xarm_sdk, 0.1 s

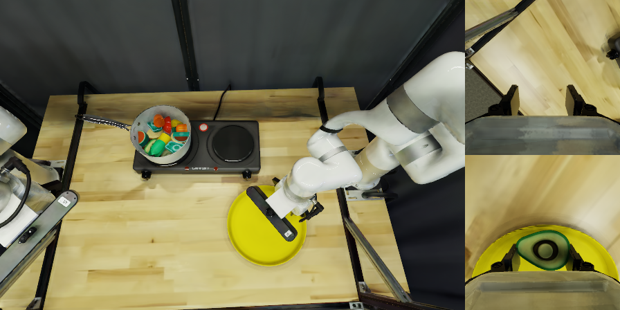R -103 -270 43, 0 -2 -100, -81 -59 1, 62. L -171 308 285, 0 0 -100, 80 -60 0, 59. Camera -299 -82 886, 40 -2 -91, -4 -100 1
right.set_servo_cartesian([-102.6, -269.6, 43.3, 179.4, -1.2, -54.2])
right.set_gripper_position(590)
left.set_servo_cartesian([-171.1, 307.9, 285.2, 179.9, 0.0, 53.0])
left.set_gripper_position(564)

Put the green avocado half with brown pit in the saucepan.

right.set_servo_cartesian([-91.7, -241.5, 79.0, 179.6, -0.1, -57.0])
right.set_gripper_position(200)
left.set_servo_cartesian([-171.1, 307.8, 285.1, 179.8, 0.0, 53.1])
left.set_gripper_position(571)
